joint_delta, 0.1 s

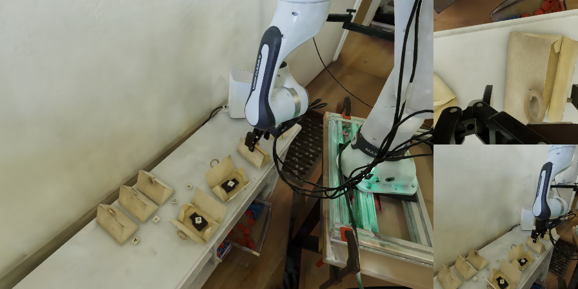R joints -13 27 9 -158 42 187 -17, 325 -73 63, 1 -1 -100, 49 87 0, 88. Camera 298 571 764, 19 -64 -75, -96 -29 0

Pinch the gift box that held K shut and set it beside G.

R521488474509500470500501
